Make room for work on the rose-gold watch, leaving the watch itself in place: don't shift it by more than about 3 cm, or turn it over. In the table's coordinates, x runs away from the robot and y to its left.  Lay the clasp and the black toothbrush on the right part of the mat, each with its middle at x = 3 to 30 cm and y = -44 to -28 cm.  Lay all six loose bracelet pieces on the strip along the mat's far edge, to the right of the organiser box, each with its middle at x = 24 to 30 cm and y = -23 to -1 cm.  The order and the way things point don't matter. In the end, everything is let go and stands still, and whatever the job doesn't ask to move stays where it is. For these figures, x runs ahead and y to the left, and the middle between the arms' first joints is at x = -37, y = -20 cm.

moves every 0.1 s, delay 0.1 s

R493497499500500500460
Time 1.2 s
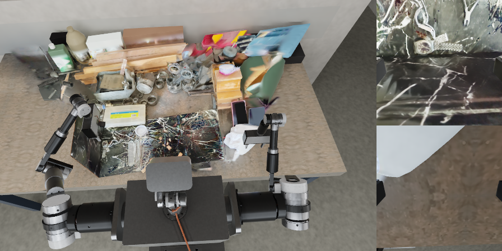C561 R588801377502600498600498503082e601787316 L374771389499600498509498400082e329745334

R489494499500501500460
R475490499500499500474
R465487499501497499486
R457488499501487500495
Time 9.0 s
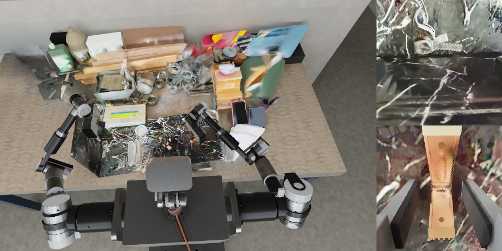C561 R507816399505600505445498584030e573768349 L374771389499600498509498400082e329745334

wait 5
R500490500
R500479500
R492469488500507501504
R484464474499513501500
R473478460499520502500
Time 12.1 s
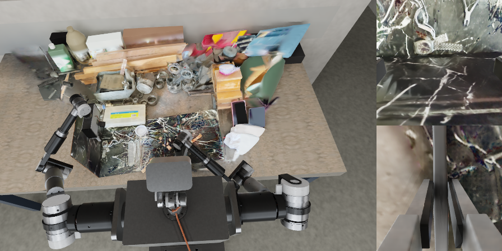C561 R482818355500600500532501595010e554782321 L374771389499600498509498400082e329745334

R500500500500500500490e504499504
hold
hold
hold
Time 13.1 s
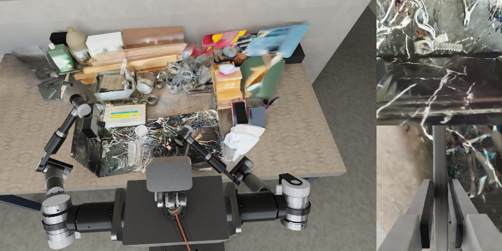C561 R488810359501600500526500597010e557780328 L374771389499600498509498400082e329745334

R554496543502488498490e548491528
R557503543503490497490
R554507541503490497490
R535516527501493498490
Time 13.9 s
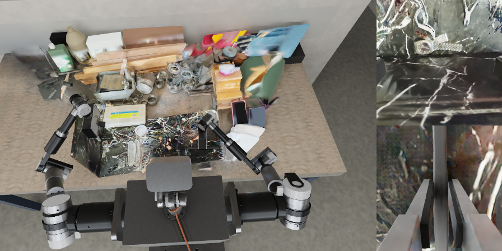C561 R516815384505600505504494600010e582777339 L374771389499600498509498400082e329745334

R500501500499500500516
R500500500500500500507
hold
hold
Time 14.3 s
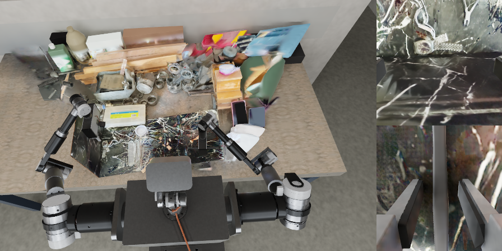C561 R516816384505600505504495600025e582777339 L374771389499600498509498400082e329745334

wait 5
R499490500
R498480500
R479476503500506503510
R459476505500512505510
R445486505501519509500
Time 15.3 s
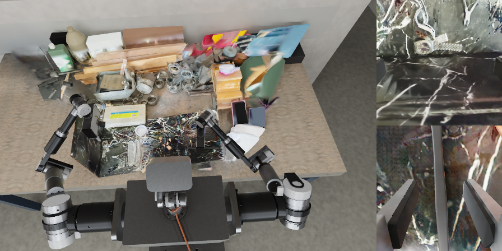C561 R511809384503600504510496599034e576775340 L374771389499600498509498400082e329745334

R439495505502525512500
R438500503503527512500
R438500504504528513500
R440500503505526512500
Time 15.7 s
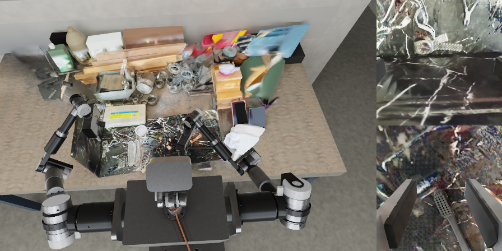C561 R485806386488599510548496588035e559775336 L374771389499600498509498400082e329745334

R443501503505524510500
R459505501503517506500
R474509499502510504500e493498499
R489506500501504502500e503499504
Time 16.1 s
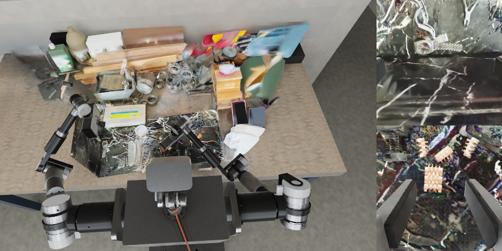C561 R465807386480596521573500569035e547775329 L374771389499600498509498400082e329745334

R499502501
hold
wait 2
R501508501500502500500
R501516501500504500500
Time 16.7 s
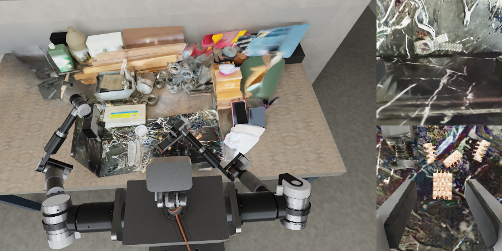C561 R463809387479595522574501567035e548775329 L374771389499600498509498400082e329745334

R501520500
R501520499e511503503
R501514499e512500507
R502508502
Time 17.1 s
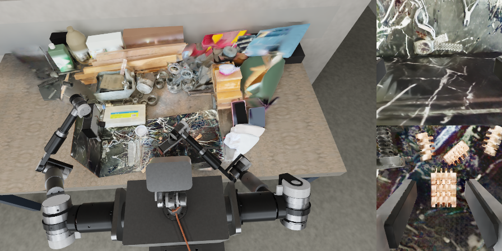C561 R463816386480596522576501565035e550777328 L374771389499600498509498400082e329745334

R500504501501500500465
R500501500500500500464
R500501499500500500483e504498506
R500500500500500500483e504498505
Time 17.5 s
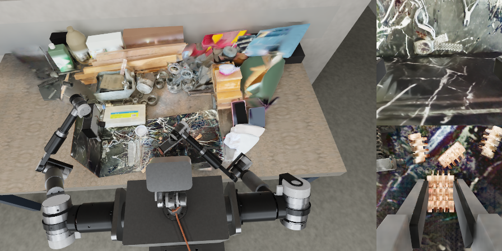C561 R463817387480595523576500565017e551777329 L374771389499600498509498400082e329745334

R501500501500500499483
hold
hold
hold
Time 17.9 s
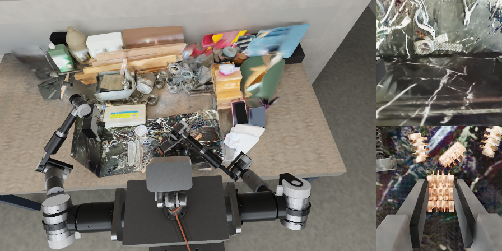C561 R463817387480595523576500565017e552776331 L374771389499600498509498400082e329745334

hold
R501490501
R501479502
R507478523
R514480543502500499490
R519488554502500498490e511477533
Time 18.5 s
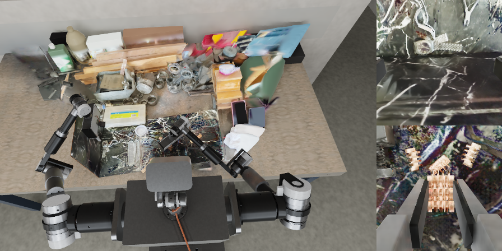C561 R465811393481596522576500565017e552773335 L374771389499600498509498400082e329745334

R521496557502500498490e511476532
R524498560502501497490
R522498559502500498490
R521500557502500498490
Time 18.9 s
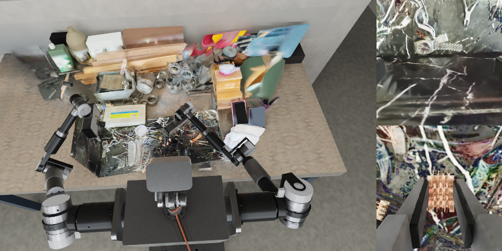C561 R473810417484595525576496565017e554763347 L374771389499600498509498400082e329745334

R521502555
R513508535
R508514518501501499490
R502512506e493502496
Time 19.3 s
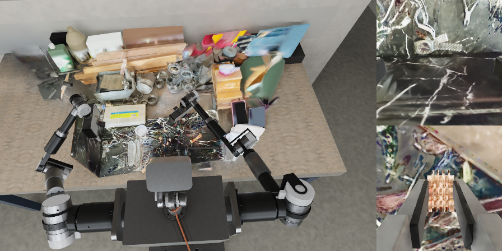C561 R479812436485595527576493565017e554755354 L374771389499600498509498400082e329745334

R501507502e494502496
R498503499499500500514
R500500500500500500511
hold
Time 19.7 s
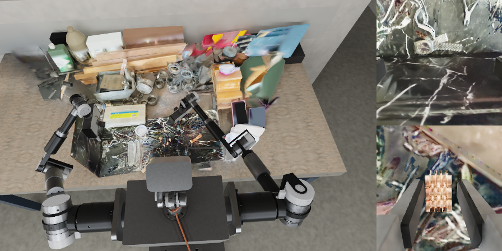C561 R480815437486595528576492565027e552756353 L374771389499600498509498400082e329745334

hold
hold
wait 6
R499488499
R498477497
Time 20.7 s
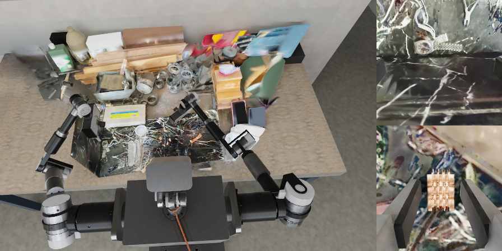C561 R479815436486595527576493565028e552756353 L374771389499600498509498400082e329745334

R481477481499499501507
R465482465499498502507
R455490457499496502500
R453498453498496502500
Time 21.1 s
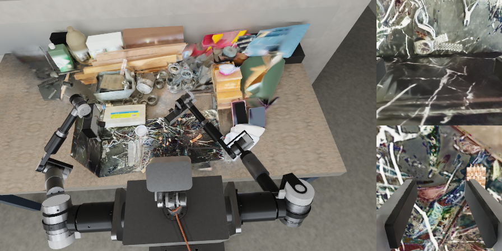C561 R471806427484595526575495566034e549756351 L374771389499600498509498400082e329745334

R453501453497496502500
R454501454497496503500
R467505466498497502500
R479509478
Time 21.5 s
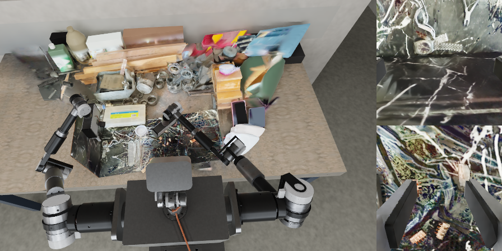C561 R453806407480596521571500570034e540759344 L374771389499600498509498400082e329745334

R491506490
R497502497
hold
hold
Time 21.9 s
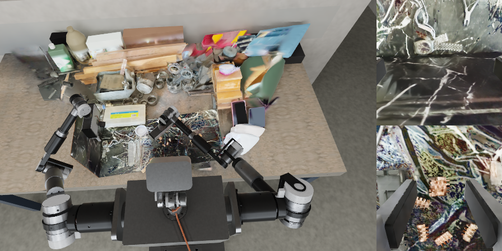C561 R450808403479596521571500571034e538760342 L374771389499600498509498400082e329745334

R500508500500499501500
R499516500500498501500
R500520499
R501520499
R500514499
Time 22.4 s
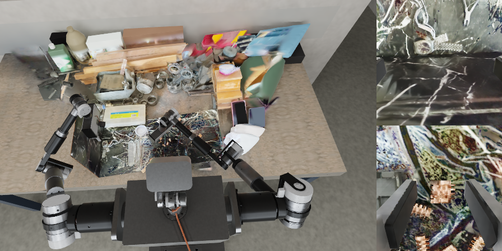C561 R449814403478595521570501572034e539761341 L374771389499600498509498400082e329745334

R500508499
R500504500500500500465e504498505
R500502500500500500465e505497506
R501501501500500499482
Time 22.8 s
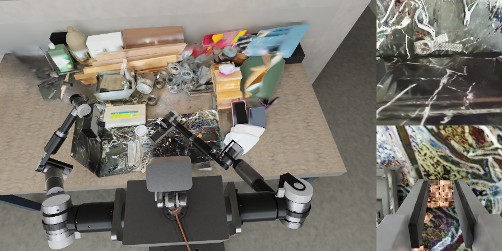C561 R449817403478595520569501572018e540762341 L374771389499600498509498400082e329745334

R500500500500500499482
R500500500500500500482
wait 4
R501490501
R502480502501499500490
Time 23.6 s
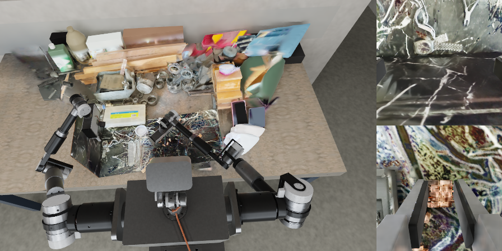C561 R449817402479596520569501572018e540761342 L374771389499600498509498400082e329745334

R514479521501496499490
R525482538501493498490
R534490549502493497490
R535496551502492498490
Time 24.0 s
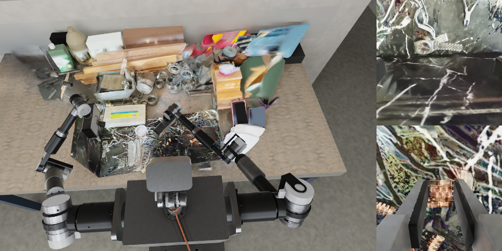C561 R456810413479596520563498577018e543756348 L374771389499600498509498400082e329745334

R535500550502492498490
R534502548502493498490
R523509532502496498490
R512515516501498499490
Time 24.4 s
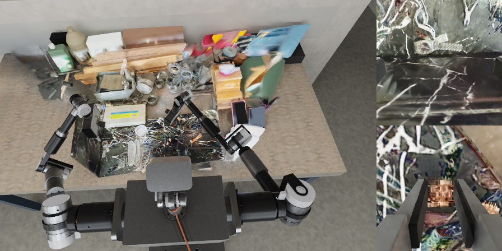C561 R469811433480596521554493584018e547749355 L374771389499600498509498400082e329745334

R504513505
R501507501e494502496
R500503500500500500514e495503496
R498501499500500501511
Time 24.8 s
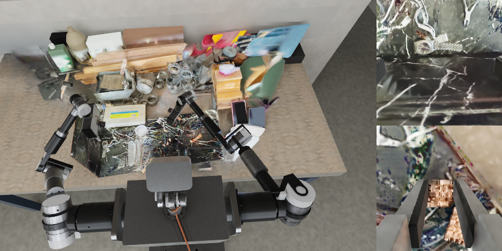C561 R471815437480596521553492584021e547749356 L374771389499600498509498400082e329745334

hold
hold
hold
hold
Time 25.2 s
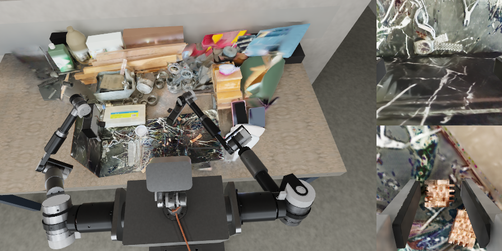C561 R470816436480596521553493584029e546749355 L374771389499600498509498400082e329745334

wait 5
R500491499
R500481499
R496477481499509500500
R493476464499519501500
R491488452499525503500
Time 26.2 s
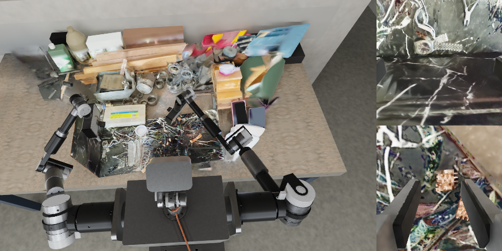C561 R470808431482596522562494578029e547752354 L374771389499600498509498400082e329745334

R490498445499529503500
R490503444499530503500e488531465
R488502446499528504500
R491506461499520503500
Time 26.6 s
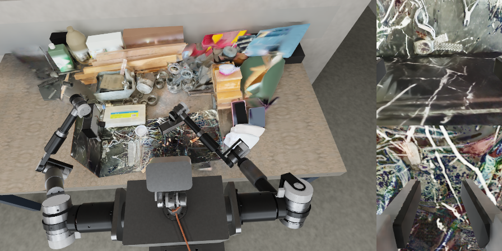C561 R468806409489596527590498544029e546764343 L374771389499600498509498400082e329745334

R494509477500512501500
R497506490500506501500e501503498
R498502496e504499503
hold
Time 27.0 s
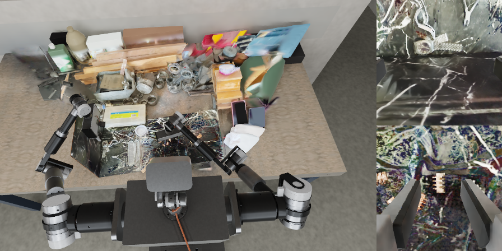C561 R465809399491596527596501530029e544768336 L374771389499600498509498400082e329745334

hold
hold
R500508501500502500500
R500516501500504499500
R500519500
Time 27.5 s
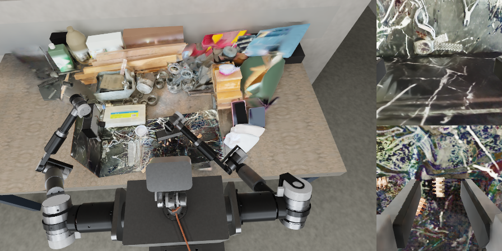C561 R466810400491595529596500527029e544768336 L374771389499600498509498400082e329745334

R500519500e508502503
R500514500e510500506
R502508501
R501504500500500500471
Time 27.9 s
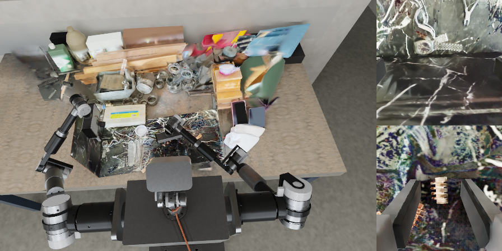C561 R465817400492596529596500526029e546769337 L374771389499600498509498400082e329745334

R500501500500500500471
R500500500500500500492
R500500500500500500492e504498505
R500500500500500500492e504498505
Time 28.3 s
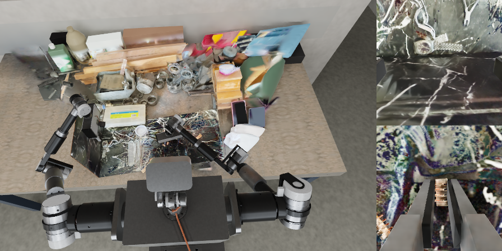C561 R465817400492595529596500526009e546769337 L374771389499600498509498400082e329745334

hold
hold
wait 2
R500491501500499500492
R500481502
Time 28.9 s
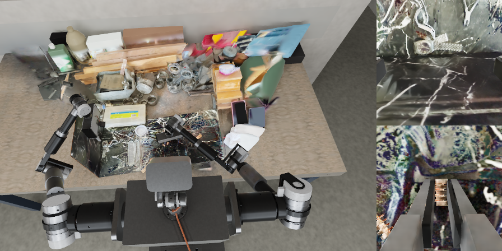C561 R465817400492596528596500526008e547768339 L374771389499600498509498400082e329745334

R498480522502494499492
R496481541503490499492
R498488553504489498492
R497495557504487498492
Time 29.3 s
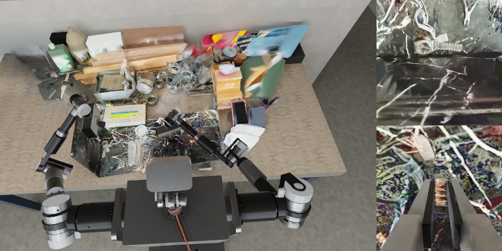C561 R464811412491595530593498536008e545761345 L374771389499600498509498400082e329745334

R497501555504488499492
R498504553504489499492
R499510533502492499492
R500515515501496499492
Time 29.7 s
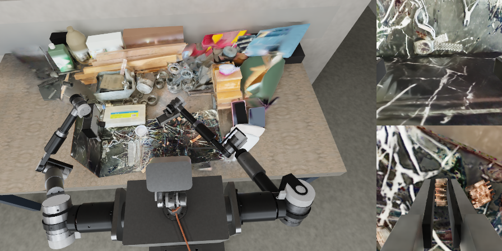C561 R462812434486593534585494552008e542751352 L374771389499600498509498400082e329745334

R499512504
R500507500
R500503500500500500514
R500501500500500500511e498503497
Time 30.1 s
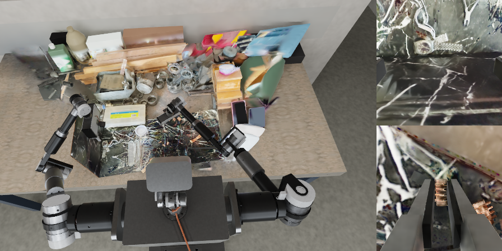C561 R462816436486593534584493554012e540749352 L374771389499600498509498400082e329745334

Re498503497
hold
hold
hold
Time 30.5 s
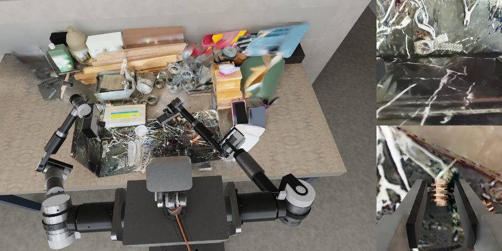C561 R462816436486593534584493554020e540749352 L374771389499600498509498400082e329745334

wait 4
R500488500
R500478499
R499475478499510501506
R498477457498520501506
R495489444497526502500
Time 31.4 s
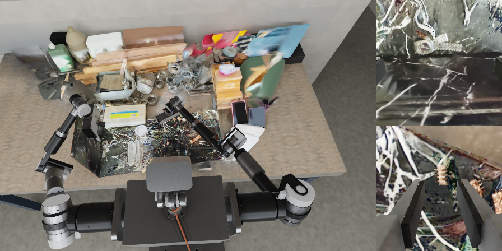C561 R463808430490594534589494544024e540751351 L374771389499600498509498400082e329745334

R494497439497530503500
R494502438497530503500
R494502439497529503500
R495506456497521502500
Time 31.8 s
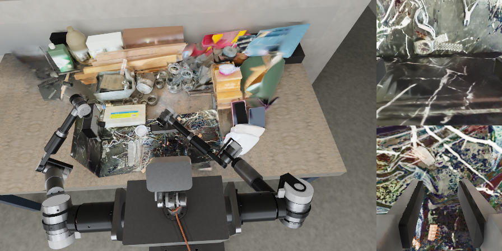C561 R463806405502595531600498501025e537760341 L374771389499600498509498400082e329745334

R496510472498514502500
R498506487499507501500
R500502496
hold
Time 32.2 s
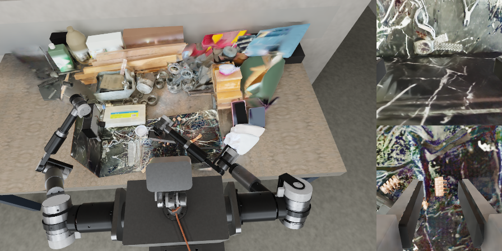C561 R462809394505596528599499483025e534763334 L374771389499600498509498400082e329745334

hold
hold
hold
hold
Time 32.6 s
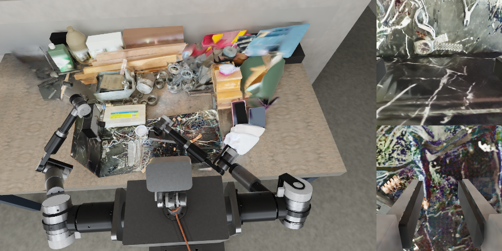C561 R462809394505596528599500483025e534763334 L374771389499600498509498400082e329745334

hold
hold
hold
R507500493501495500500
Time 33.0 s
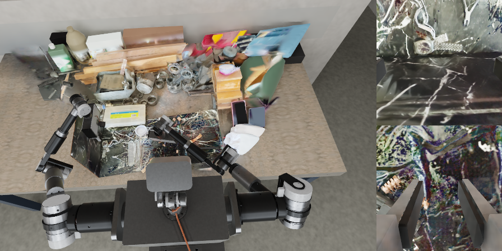C561 R462809394505596528599500483025e535764334 L374771389499600498509498400082e329745334

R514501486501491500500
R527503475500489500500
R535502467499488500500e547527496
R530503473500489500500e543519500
